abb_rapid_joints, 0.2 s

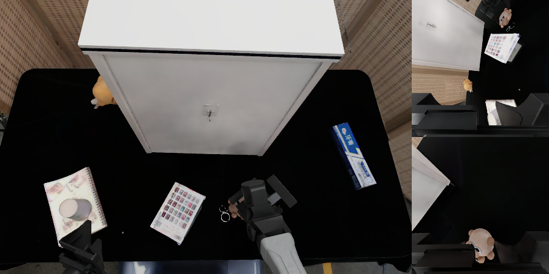R joints 19 100 63 -30 13 59, 356 -126 49, 44 -8 -89, -62 -74 -24, 74. L joints 16 26 35 -42 31 89, 223 261 206, 84 -30 -46, -52 -16 -84, 74. Camera 239 -1 906, 36 2 -93, 13 -99 3
T_ROB_R: MoveAbsJ [19.4,99.6,63.5,-30.0,12.7,59.3], vmax, fine, tool0;
T_ROB_R: g_MoveTo 74.0;
T_ROB_L: MoveAbsJ [15.9,25.9,35.5,-42.2,31.0,89.3], vmax, fine, tool0;
T_ROB_L: g_MoveTo 73.8;

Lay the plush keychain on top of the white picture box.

T_ROB_R: MoveAbsJ [19.5,102.2,62.9,-27.8,12.7,59.5], vmax, fine, tool0;
T_ROB_R: g_MoveTo 73.9;
